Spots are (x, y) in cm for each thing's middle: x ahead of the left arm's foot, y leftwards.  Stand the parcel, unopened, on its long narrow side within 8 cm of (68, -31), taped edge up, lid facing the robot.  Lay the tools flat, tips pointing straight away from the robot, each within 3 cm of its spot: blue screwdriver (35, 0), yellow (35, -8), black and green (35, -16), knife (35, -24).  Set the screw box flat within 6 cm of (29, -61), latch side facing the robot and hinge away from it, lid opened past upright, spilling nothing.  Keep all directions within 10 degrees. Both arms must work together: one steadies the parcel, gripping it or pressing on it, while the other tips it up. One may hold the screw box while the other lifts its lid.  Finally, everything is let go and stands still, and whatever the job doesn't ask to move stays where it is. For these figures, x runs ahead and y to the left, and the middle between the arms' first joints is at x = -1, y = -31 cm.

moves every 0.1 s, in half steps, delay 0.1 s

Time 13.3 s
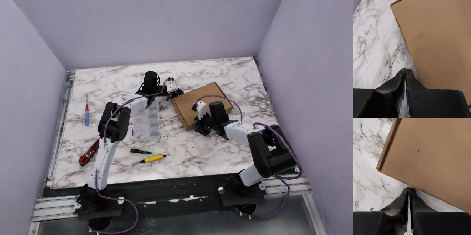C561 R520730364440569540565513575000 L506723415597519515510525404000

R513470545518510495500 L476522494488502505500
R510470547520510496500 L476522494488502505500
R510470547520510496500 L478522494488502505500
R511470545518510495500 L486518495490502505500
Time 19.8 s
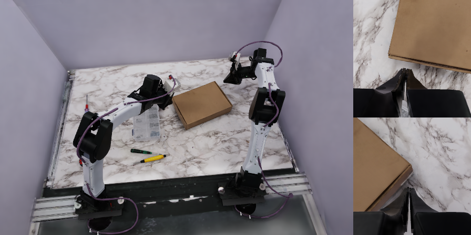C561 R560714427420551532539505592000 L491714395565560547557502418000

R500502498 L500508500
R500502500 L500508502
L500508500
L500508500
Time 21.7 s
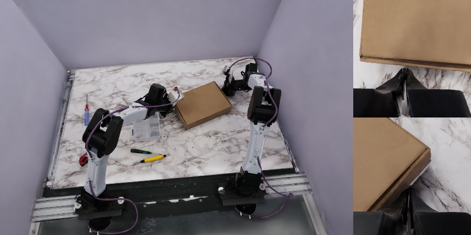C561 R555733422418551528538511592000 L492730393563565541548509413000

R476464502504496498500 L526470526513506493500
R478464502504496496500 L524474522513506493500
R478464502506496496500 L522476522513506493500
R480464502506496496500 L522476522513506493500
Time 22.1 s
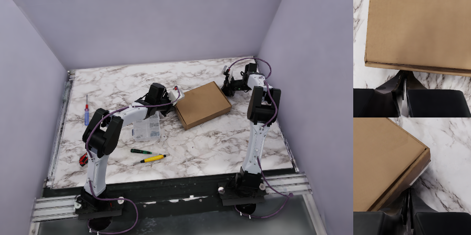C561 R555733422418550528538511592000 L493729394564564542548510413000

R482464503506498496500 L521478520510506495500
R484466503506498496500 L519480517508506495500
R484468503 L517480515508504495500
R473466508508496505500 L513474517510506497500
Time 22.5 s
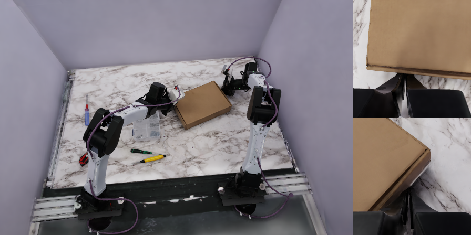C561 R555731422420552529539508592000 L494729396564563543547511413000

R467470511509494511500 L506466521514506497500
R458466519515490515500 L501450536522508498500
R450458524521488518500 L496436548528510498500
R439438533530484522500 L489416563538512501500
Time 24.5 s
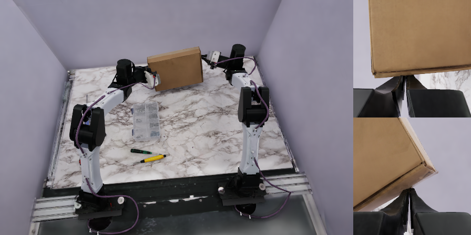C561 R527689447410505542525426563000 L462693435563529572513587453000

R427486516561498491500 L503440514559536511500
R426498520561502491500 L503448510557536510500
R428506523561504489500 L506450506557536512500
R424514524561506489500 L504454506557536512500
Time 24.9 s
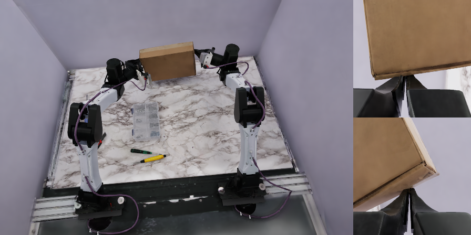C561 R518682449409498542522412543000 L453688442566515573504597476000

R422512524561506487500 L502458504557536512500
R426506522559506489500 L506466500551534512500
R432502519557506488500 L512476497543532511500
R445498516551506490500 L523482492533530509500
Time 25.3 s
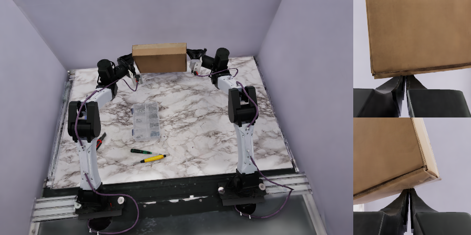C561 R509684450410495543517404524000 L444685447570502572497600499000

R453498512547506494500 L533486489528528506500
R465516511537504495500 L541508483518524505500
R473534510530502498500 L548528482510520503500
R479556510522502500500 L548550480502518502500
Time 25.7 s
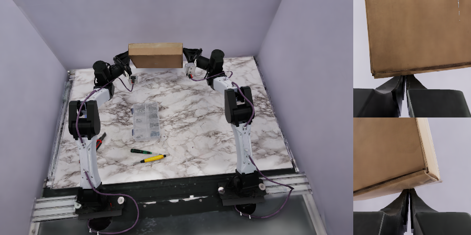C561 R506684451410493544513401511000 L440684449572495569494599513000

R481564509518502499500 L546560481496518502500
R483556509516502499500 L546560481494516502500
R485546507514502499500 L542558481490516501500
R488538505514502499500 L540552481490514501500
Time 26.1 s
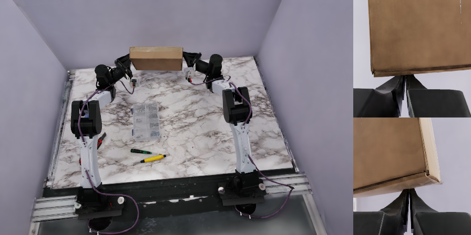C561 R505692452411493545512401510000 L440690449572494569494599515000

R488538505514502501500 L538550481490514501500
R490538505512502501500 L536550481488514501500
R490540505512502501500 L536552481488514501500
R491540507510504501500 L533554483486512501500
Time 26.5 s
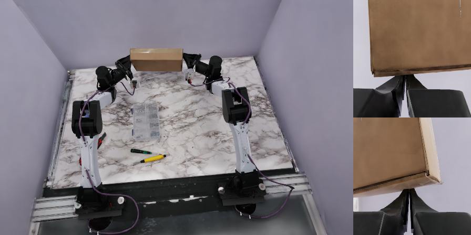C561 R506694453411493545512401509000 L440692449572494569494599516000

R495538508510504501500 L529554484486512501500
R497538510510504501500 L527554484486510501500
R497534510510504501500 L527550484486510501500
R497532508510504501500 L527544484488510499500
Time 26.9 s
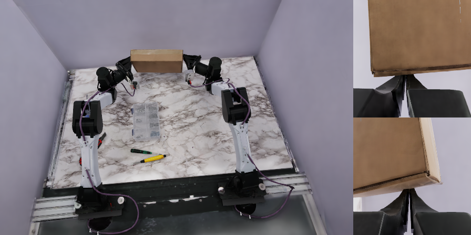C561 R506696453411493545512401510000 L440694450572494569494599515000

R497524508512504501500 L527540484488510499500
R497520508512504501500 L527538484488510499500
R497520508512504501500 L527538484488510501500
R497520508512504501500 L527538484488510501500
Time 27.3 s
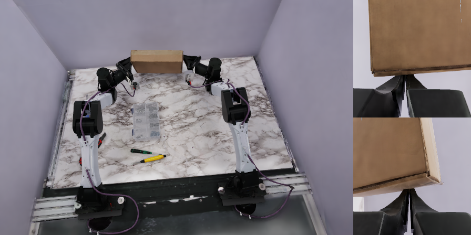C561 R506697453411493545512401510000 L440695449573494569494599515000

R495518508510504501500 L525536484488510499500
R496506506510502499500 L523530488490508499500
R496490502508502501500 L521520492492506499500
R494490500 L519512493494504500500
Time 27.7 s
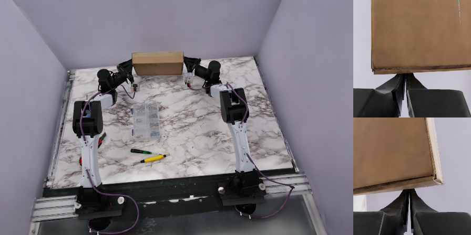C561 R506701454412492547513401507000 L441698448574496567494599512000

R494490498 L516508495496504500500
R492492495 L514504497
R490494495 L514500499
R490494493 L512498499
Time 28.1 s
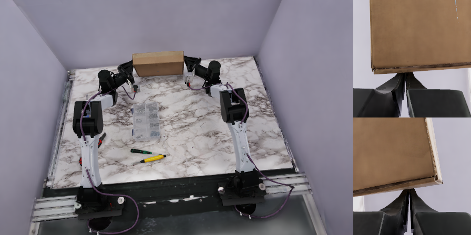C561 R507700455413491548513401505000 L441700448574498567494599511000

R490496493 L512498499
R490496493 L512496499
R490498493 L510496499
R492498493 L510494499
R492498493 L510496499
R492498493 L510496499
R492498495 L510496499
R492498495 L510496499
R492498495 L510496499
R492498495 L510494499
R492498495 L510496499
R490498519 L508494523
R489500543 L506494547
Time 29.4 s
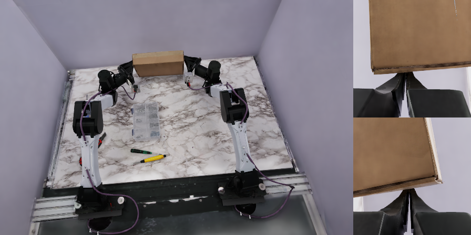C561 R507700455413491548513401505000 L441700448574498567494599510000

R487508563 L505496571
R487536569490496497500 L502502576
R508570547480494494500 L480504551
R532594529472494494500 L458508523
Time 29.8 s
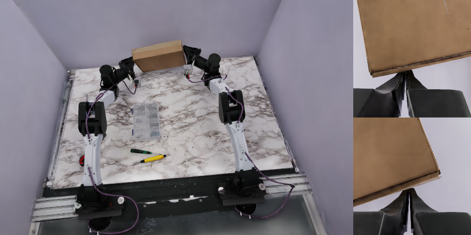C561 R506690464414482547515402491000 L441701458574497567494599511000

R559602513468494494500 L434506501
R579594510470494494500 L408506499
R581582486466500497500 L403500488496494500500
R585572466460508501500 L399494480494488500500
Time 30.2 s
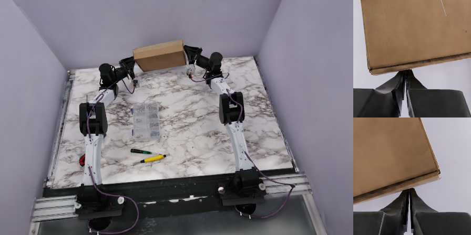C561 R508693464410485542513401493000 L443701457580497560495599512000

R578554450454520504500 L400492476486482499500
R569482443465526509500 L401462478484480499500
R558434450475536512500 L399424484488478501500
R544430455477540514500 L399412488488476501500
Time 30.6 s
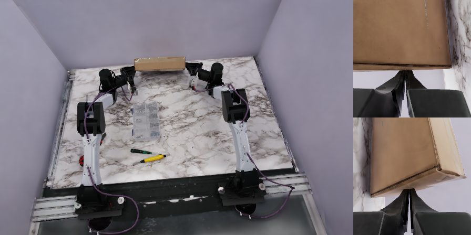C561 R509709451409497541511402518000 L443711450583505555495600498000

R533456456471542514500 L403422486486476503500
R529482456465544513500 L411442483482478503500
R527500456461544511500 L423460480480482502500
R524502454461544511500 L434468477478484504500
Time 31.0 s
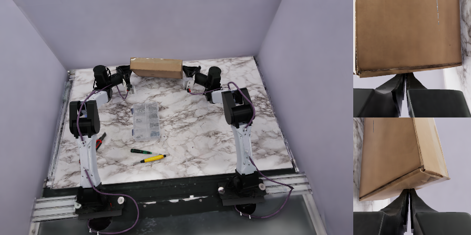C561 R505703439413500549516405528000 L439706445582511556496599486000

R520498451461542511500 L444468476478486504500
R514502447459540513500 L452468472478488504500
R508504444459538513500 L460472469476490504500
R505508440457536513500 L471478466476494504500
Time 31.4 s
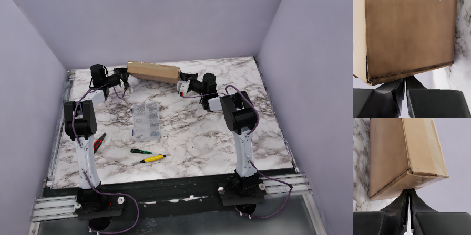C561 R501703428419506559523411540000 L437707441581519555496596473000

R499514436455534513500 L479482462474496504500
R492518427455530513500 L485486461472498504500
R482522420453526512500 L489488457472500504500
R473526412453522512500 L495490456470500504500
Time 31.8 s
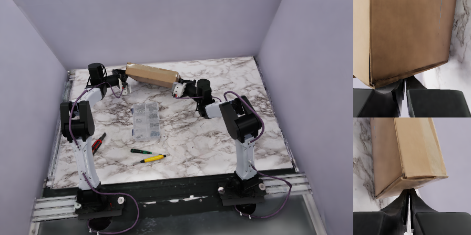C561 R499703419429513569533419548000 L436707437581527552496591459000

R465526407453518514500 L502492452470502504500
R459524403453516516500 L510490453470504504500
R453520402454514519500 L518486451472506504500
R459510409458516519500 L524480448472510502500
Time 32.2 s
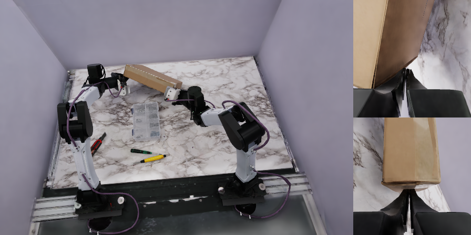C561 R490706404432524570538430561000 L438711431581536546495583444000

R515522437457536511500 L487466465478500504500
R557538464454552504500 L439456483481488507500
R566548471452558500500 L416452492483482509500
R561552465452556498500 L419456490481484509500
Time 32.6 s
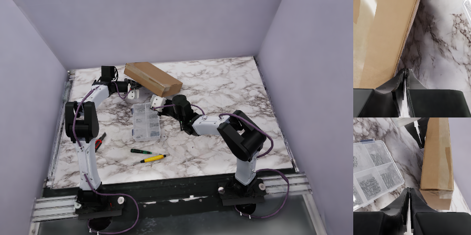C561 R475704387426528562540445573000 L452715422587540528489571431000

R551552458452554498500 L423458488481484511500
R555550460454554496500 L429462486481486511500
R557546466454556496500 L431470483479486510500
R552540470456556497500 L431476481477488510500
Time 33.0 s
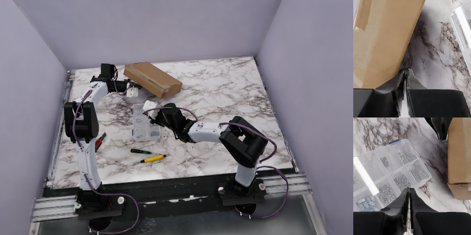C561 R470708373430539560546461580000 L452714417587544522488561422000

R548530474460558497500 L437480481477488510500
R540518477462558499500 L441488479475490510500
R536508481466558501500 L444500476473490510500
R533506483466556501500 L446510474469492510500
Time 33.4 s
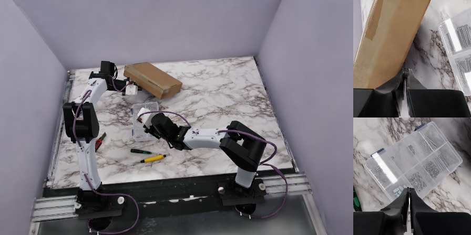C561 R465713358435552556553478582000 L453711413587547515487552415000

R547504510476552498500 L441516485477490508500
R547506514480550496500 L439524487477490508500
R549508520482550497500 L437526485477488510500
R543506517484548495500 L439520489477490510500
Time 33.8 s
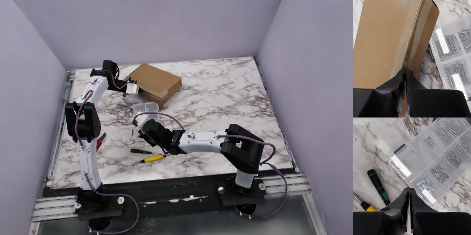C561 R462713349439559552560491580000 L455712408587549508485542411000

R544504527490544495500 L438516495483488509500
R545506536492542493500 L436514497485488509500
R551510544493542491500 L434516495485488509500
R549512544495540492500 L434516497487488509500
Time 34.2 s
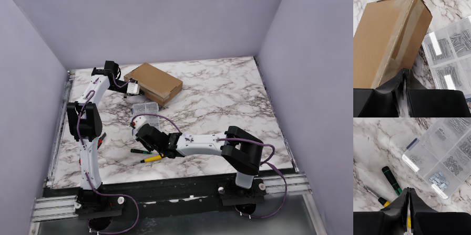C561 R460713343440563550564499577000 L456713406587550504484536408000

R545510544497538492500 L436514501487488509500
R545514546499538490500 L436514503489490509500
R546514548499538490500 L437512505491490509500
R544514552499538490500 L436514503491490509500
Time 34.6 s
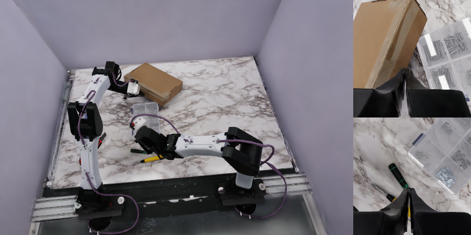C561 R459713339441565548566504575000 L456713404587550501483531407000

R546518554499536488500 L436514501491488509500
R548520558501534486500 L435512507493488508500
R549522562505534486500 L433510511495488508500
R551524564505532486500 L433510511495488508500
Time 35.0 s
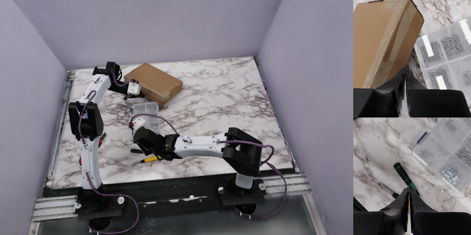C561 R458712337441566547567507574000 L456714403587550499483529406000

R553522566507532487500 L433510513497488508500
R553522566507532485500 L433510513497488508500
R553522566507532485500 L439508511499488508500
R548522560507528487500 L445508512499490508500
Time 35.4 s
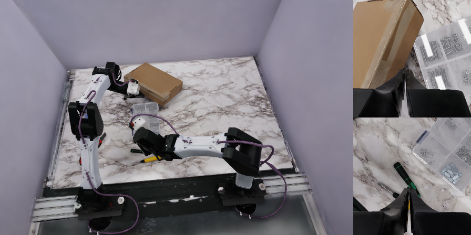C561 R458713337443566548569507572000 L455714403587550500483528405000

R540514553507524488500 L461508507499494508500
R529504540508518495500 L486508501499498508500
R516498521506510496500 L500506498
R506498506504504498500 L506506496
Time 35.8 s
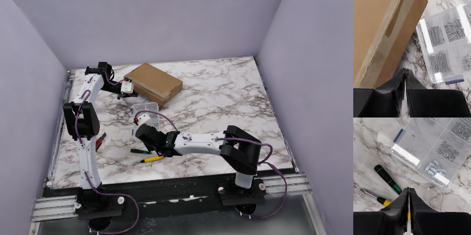C561 R464715344451568555576502565000 L447714405585552504488528405000

L508504497
L508502497
L506500496
R498500496
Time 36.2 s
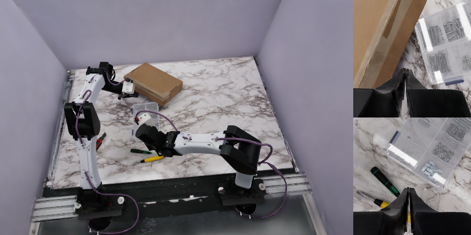C561 R464715345453567557577500564000 L448715405584554503486527405000

R498500496
R498500496
R498500496
hold
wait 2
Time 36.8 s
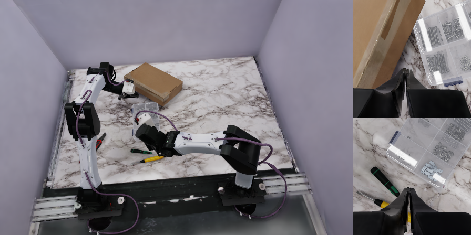C561 R464715345453567557577500564000 L448715404584554503486527405000

L500496502
L500494502
R502530502 L502522500
R506558504 L506550498502500498500
R507588509 L508574499
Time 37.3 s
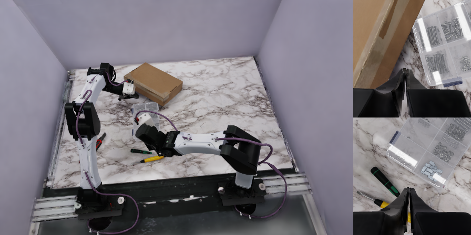C561 R464715345453567557577501564000 L448718404584554502486525404000

R511610509 L512576505508502497500
R504578520 L514542505512502497500
R496534530 L514516497512502497500
R487494537505498508500 L515500489506502496500
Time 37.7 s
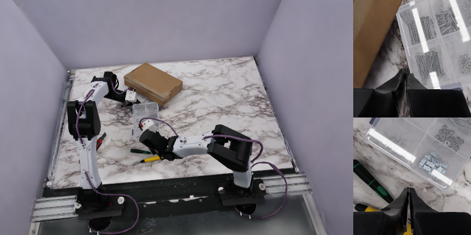C561 R467730345456570556578499563000 L448729401584553502486524404000

R485484539507498511500 L516486479
R487482535507500509500 L518480479498502496500
R485482533510500507500 L518482477492502495500
R494486530510498507500 L524482480492498493500
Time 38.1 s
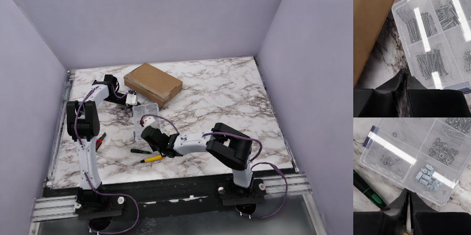C561 R467729349455569557578500562000 L449731400585553503487526404000

R504490532510498507500 L526482478493496489500
R518486531509494509500 L528480476495490488500
R532482533509490511500 L528478474493484485500
R552474534509488511500 L531478466489478483500
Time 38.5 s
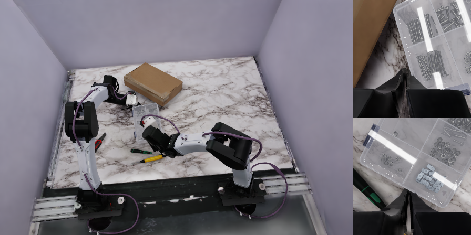C561 R468731349453569555576500564000 L449730399585553507491528404000

R558458535511484513500 L535478465487476483500
R560450535513482515500 L541480461485474483500
R556450534515480517500 L545480459483474483500
R552452532515478517500 L549482460483472487500
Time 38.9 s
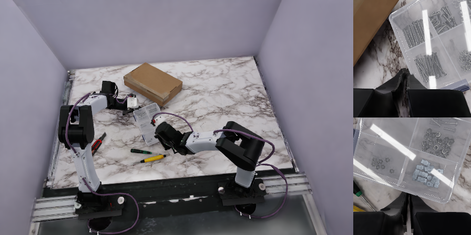C561 R481732351452572551573501568000 L450729393585549517505523403000

R550456530515478517500 L551482460485472489500
R548456528515476517500 L557484458483474491500
R550458526515474515500 L562486455483474491500
R550460524515474515500 L568486453483482493500
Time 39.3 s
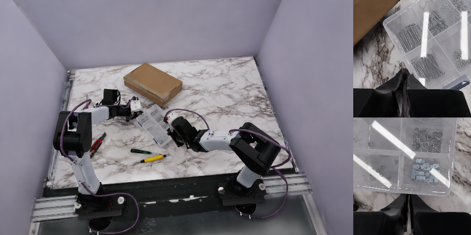C561 R494731353449571548570502572000 L455729385583549525521515403000

R549462520515472513500 L570486451484490495500
R549464516515472513500 L576482456488498495500
R551466514513472513500 L579482458494502496500
R553470512511472513500 L583480460498504498500
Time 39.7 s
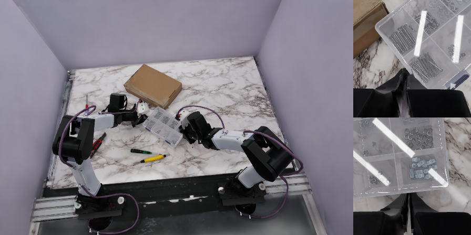C561 R507730356446571545566503575000 L462730378581552528529507404000

R554474508509472513500 L585476464
R552478502509470511500 L589474469502504498500
R552480496507468511500 L590472473
R553484490505468510500 L594468477504502496500
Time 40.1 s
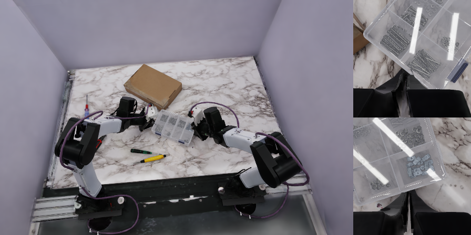C561 R520729359444571544564503577000 L472731372579556525528503404000

R553486486503468510500 L596466481506502494500
R553490484503470512500 L598464483506500494500
R554492480501470512500 L599460490509498493500
R554492482501472512500 L602458498511498493500
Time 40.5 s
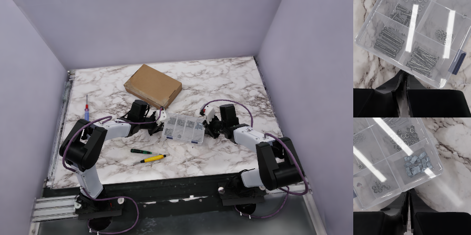C561 R533729361442570541560503580000 L483731365578559522527500404000

R554492482499472510500 L604454506513496491500
R555488490501474510500 L607454518513494491500
R556486496501476510500 L608456526513492491500
R556490496501478510500 L610462531513492493500
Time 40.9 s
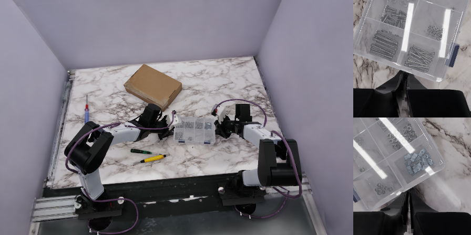C561 R546729361440570538557504582000 L496730360577560520526499403000

R555492494499478510500 L610470527511492493500
R553492494499478512500 L610472527509492493500
R552492496499480512500 L610472525506490494500
R552490498501480514500 L610474525506490494500
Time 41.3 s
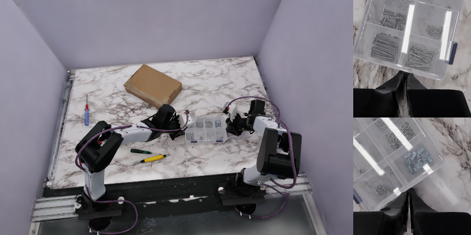C561 R559729363440571536555504583000 L509729359576561521527499404000

R552490500501482512500 L611474523506490494500
R544488503503482514500 L604474524507492492500
R536488505503484514500 L596476525507492490500
R510488497503486514500 L572474528509494491500
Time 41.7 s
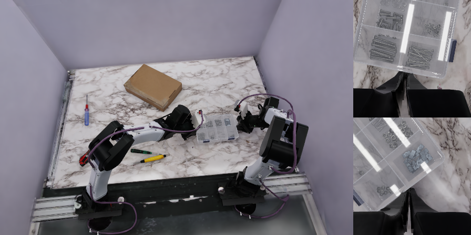C561 R572729366440572535552503585000 L523729359575563521529498404000

R502490498503488514500 L562474529509494489500
R498488500505490514500 L556474528511496489500
R494488500503492514500 L554472528511496487500
R494490500503494514500 L540476527511496491500
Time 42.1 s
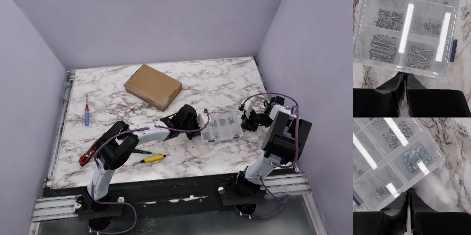C561 R576729368439572534549500587000 L527730359574563522531497405000

R490490497503496512500 L524478526510496495500
R492492497501496512500 L516480527510496497500
R494492500501498512500 L510482527508494499500
R496492500501498510500 L506484527508494499500
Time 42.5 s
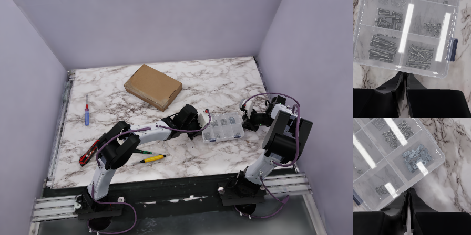C561 R577729368439572534548499588000 L528730359574564522532496405000

R498492500501498510500 L502484528508494501500
R498492500501498508500 L500484530508492501500
R498492500501498508500 L502482532510492499500
R494494498501498510500 L508478531510494497500
